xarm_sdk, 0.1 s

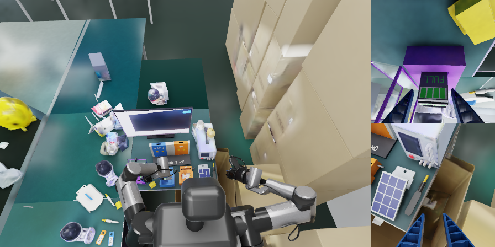R 362 -278 173, 52 25 -82, 43 -90 0, 26. L 390 321 74, 14 59 -80, -99 13 -7, 51. Camera -94 36 1450, 55 -3 -83, -5 -100 0
right.set_servo_cartesian([361.6, -278.2, 172.9, -179.9, -35.1, 25.1])
right.set_gripper_position(222)
left.set_servo_cartesian([389.5, 320.8, 74.3, -174.8, 37.0, -94.6])
left.set_gripper_position(432)

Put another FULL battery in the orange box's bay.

right.set_servo_cartesian([361.6, -278.1, 173.0, -179.9, -35.1, 25.1])
right.set_gripper_position(218)
left.set_servo_cartesian([390.0, 323.1, 70.2, -174.9, 37.0, -94.8])
left.set_gripper_position(436)
